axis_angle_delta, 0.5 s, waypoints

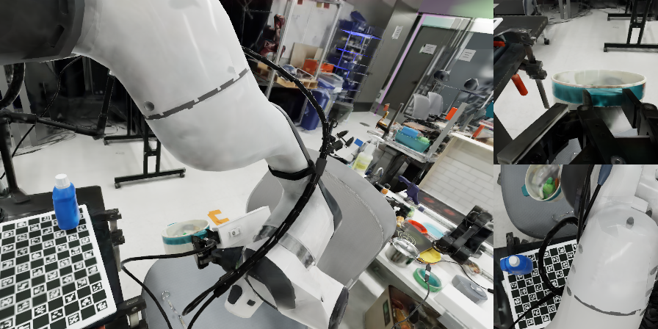R 518 -34 199, -22 89 -40, 97 22 -6, 36. Camera 312 -400 657, 54 69 -49, 84 -50 22

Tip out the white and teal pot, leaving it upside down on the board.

position: 3.0 1.9 -5.8; rotation: -0.83 0.21 -0.51 10.9; gripper: 0.0
